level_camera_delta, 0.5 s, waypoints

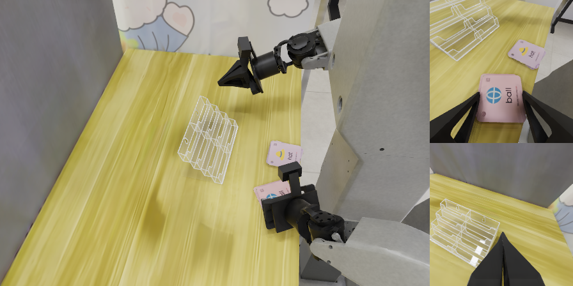R 18 609 705, -92 39 -8, -15 -15 98, 0. L 147 723 434, -24 62 75, 95 -2 31, 77. Camera 740, 0 77 64, 100 0 0

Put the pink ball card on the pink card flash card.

R500500500500500500500 L500487499500500500513
